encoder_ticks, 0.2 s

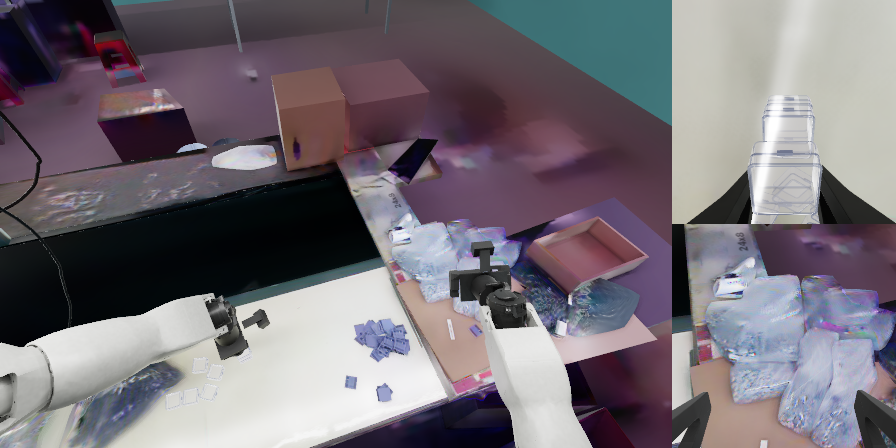R joints 6 -8 0 98 1 -40 0, 597 -281 260, 79 -7 -60, 2 -99 14, 89. L joints 46 50 -95 -76 33 42 23, 471 328 76, 1 0 -100, -87 -49 -1, 37. Torso joints -30. Base. Camera 161 59 980, 63 0 -77, 0 -100 0
2115,1957,2051,3162,2055,1597,2049,89,2577,2621,965,1181,2424,2524,2315,37,-30,0,0,2048

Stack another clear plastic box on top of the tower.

2115,1957,2051,3162,2055,1597,2049,89,2571,2613,965,1193,2424,2518,2313,32,-30,0,0,2048
